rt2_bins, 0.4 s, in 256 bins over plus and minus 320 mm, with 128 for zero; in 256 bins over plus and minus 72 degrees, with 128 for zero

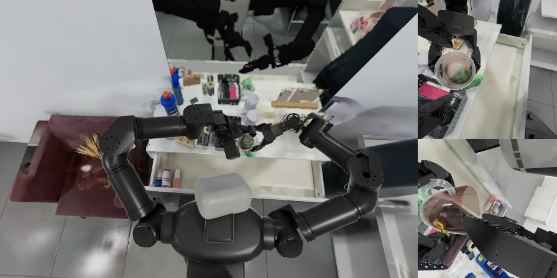R 387 -121 128, -20 78 -59, 86 43 28, 67. L 377 -118 184, 5 -53 -85, -24 82 -52, 92. Camera 58 32 1018, 36 2 -93, 6 -100 0

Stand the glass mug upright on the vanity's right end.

0 128 128 128 128 128 128 183 127 145 142 119 124 125 0
